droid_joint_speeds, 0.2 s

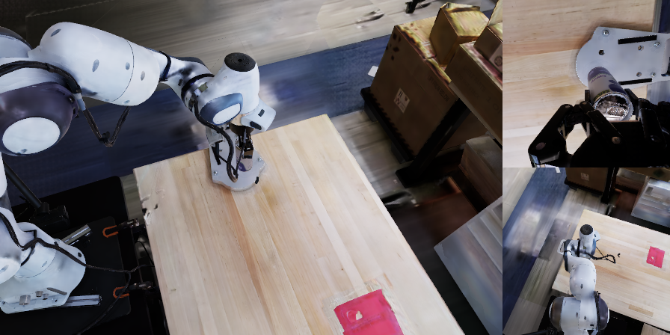R joints 11 23 4 -115 -2 139 18, 588 156 170, 0 3 -100, 9 100 3, 54. Camera 401 -429 1048, 18 50 -85, 94 -34 0

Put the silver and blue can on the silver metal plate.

[0.13, 0.07, 0.02, 0.02, -0.04, 0.06, 0.16, 0.84]
